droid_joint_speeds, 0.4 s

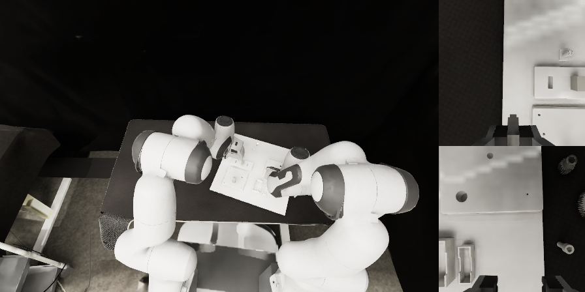R joints -13 6 15 -158 -7 162 71, 384 -225 88, -2 -1 -100, -30 -95 1, 36. L joints -12 25 -7 -126 6 152 37, 530 70 92, 2 -1 -100, -26 -97 0, 9. Camera -145 49 1152, 57 4 -82, 7 -100 1

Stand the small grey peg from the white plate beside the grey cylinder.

[-0.13, 0.07, -0.11, -0.03, -0.05, 0.10, -0.20, 0.53, -0.12, 0.16, 0.00, 0.19, 0.03, -0.06, -0.11, 1.00]
